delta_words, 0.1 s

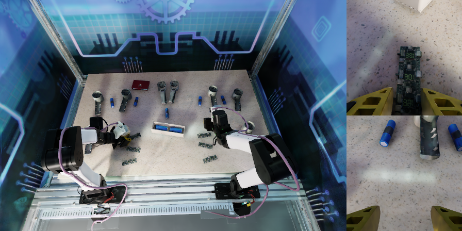R 212 842 511, -4 62 78, 100 -5 8, 52. L -240 888 424, 69 64 34, 44 0 -90, 30. Camera 901, 0 84 54, 100 0 0

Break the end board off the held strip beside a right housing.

R left 22 up 15 near 32 tipnear 13 cw 15 close 1 L left 1 near 4 tipnear 1 ccw 1 tipleft 1 close 13
